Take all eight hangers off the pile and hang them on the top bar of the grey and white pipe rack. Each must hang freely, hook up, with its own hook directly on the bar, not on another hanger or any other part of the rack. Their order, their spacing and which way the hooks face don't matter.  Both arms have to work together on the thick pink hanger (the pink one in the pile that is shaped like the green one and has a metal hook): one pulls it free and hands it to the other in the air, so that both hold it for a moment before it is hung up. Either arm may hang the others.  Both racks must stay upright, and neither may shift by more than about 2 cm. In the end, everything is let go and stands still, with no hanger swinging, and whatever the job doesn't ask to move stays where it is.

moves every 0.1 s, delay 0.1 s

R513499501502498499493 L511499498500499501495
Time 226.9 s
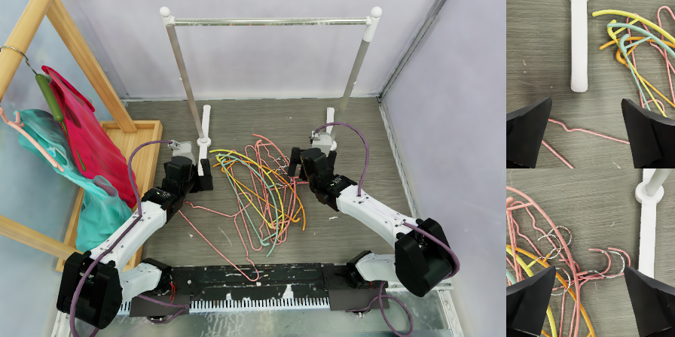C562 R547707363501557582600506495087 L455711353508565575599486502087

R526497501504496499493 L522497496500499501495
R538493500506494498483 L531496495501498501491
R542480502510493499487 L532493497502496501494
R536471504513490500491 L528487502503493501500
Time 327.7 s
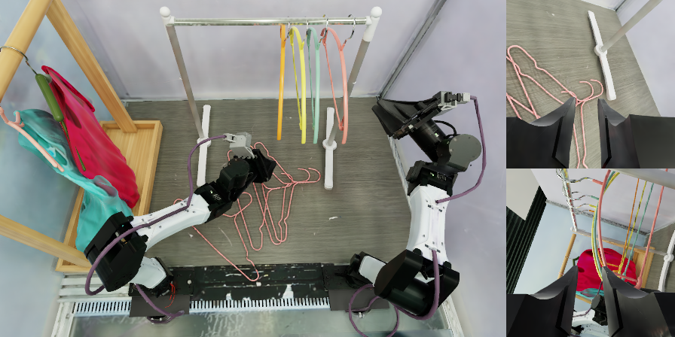C562 R575626361441478578505595531031 L516691356551530581579447470027

L514534492502493523500
L516526494503493521500
L519524494504493520495
L519525493504493521495
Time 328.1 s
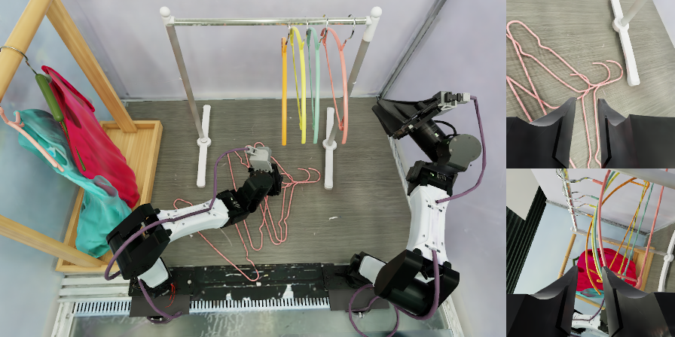C562 R575626361441478578505595531031 L522704351542541581589464472027

L512518496504493517500
L511517495503493517500
L508513497503493516500
L507508499503494513500
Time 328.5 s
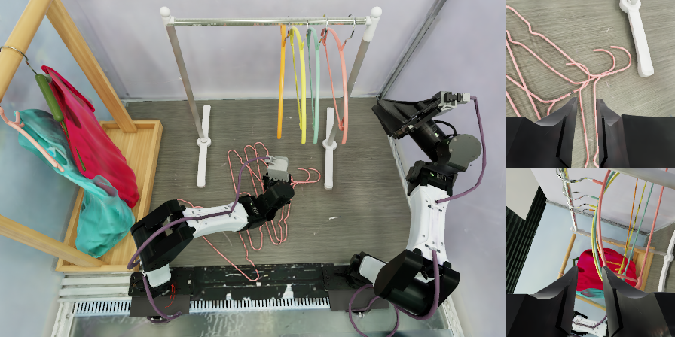C562 R575626361441478578505595531031 L529712349534546582594478473023

L507509496503495513500
L504509496502495512500
L504507498503495511500
L502503498503496509500
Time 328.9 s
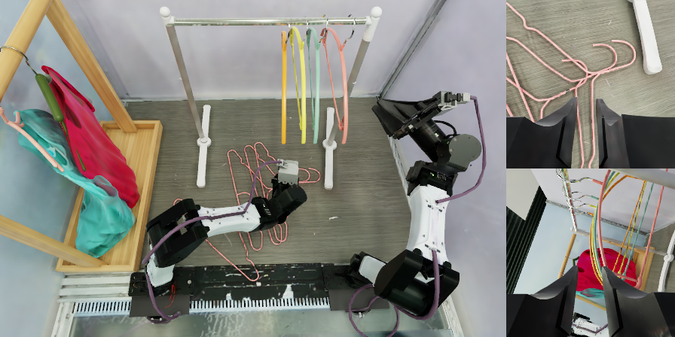C562 R575626361441478578505595531031 L533717348528548583596487475023

L500502498502496508500
L500500499502496508500
L503500499503496507500
L503501497503496507500
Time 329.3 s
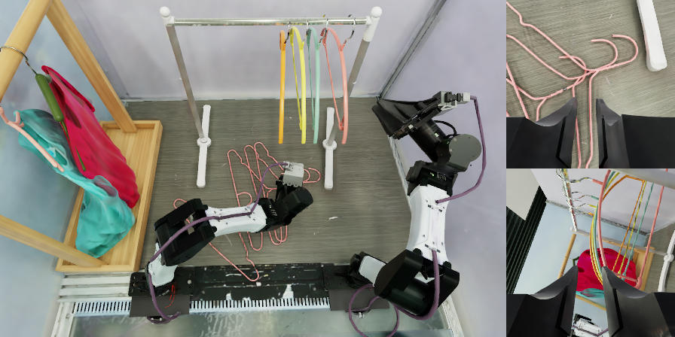C562 R575626361441478578505595531031 L535719347526550583597492475023

L502503496502496508500
L502502497502496507500
L500498499502496506500
L497497500503496505500
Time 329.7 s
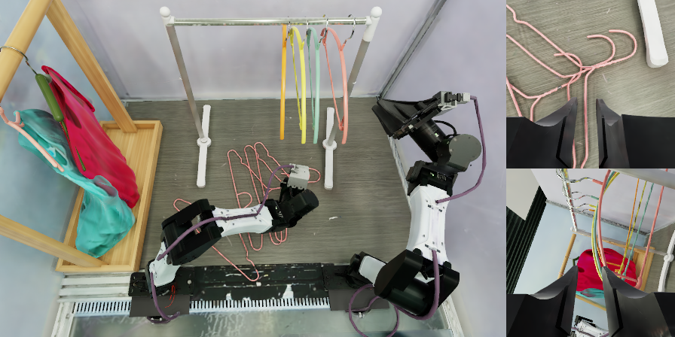C562 R575626361441478578505595531031 L537721346523551583597496475023

L496495500503496504500
L496495500503496503500
L497495500502497503500
L497495500502497503500
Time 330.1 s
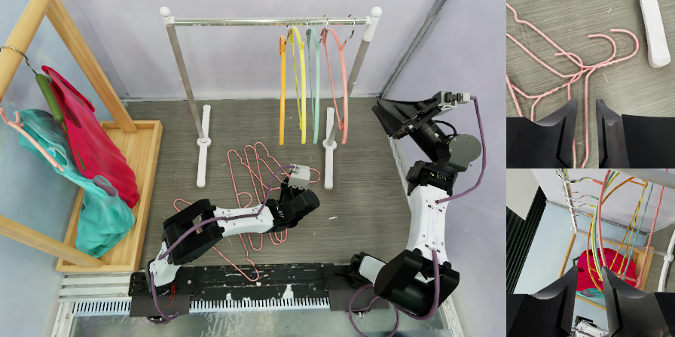C562 R575626361441478578505595531031 L536721346522551583597497476023

L498495500502497502500
L498497500502498501500
L498500500
L498501500
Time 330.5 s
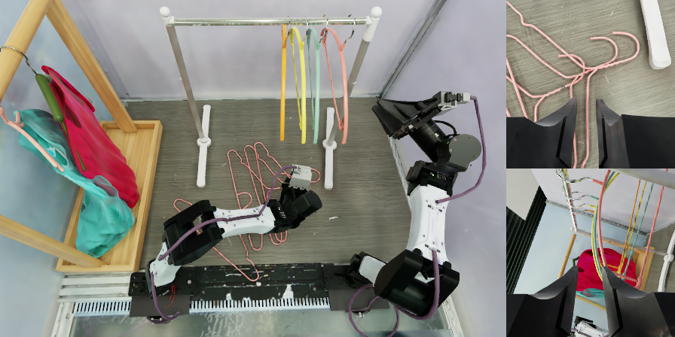C562 R575626361441478578505595531031 L536720346520549585597500477023

L499502500
L499502500
L500502500
hold
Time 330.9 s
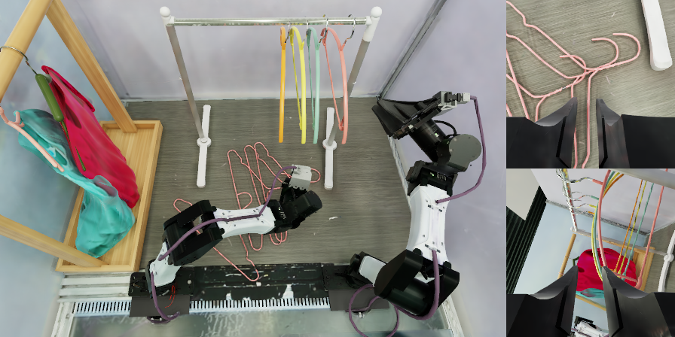C562 R575626361441478578505595531031 L536719346519549585598500478023

hold
hold
hold
hold
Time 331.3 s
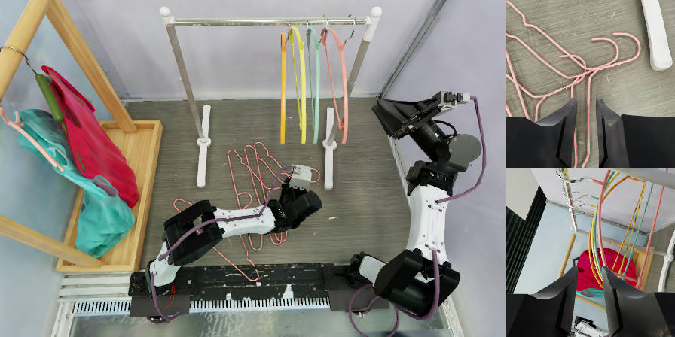C562 R575626361441478578505595531031 L536719346519549585598500478023

hold
hold
hold
hold
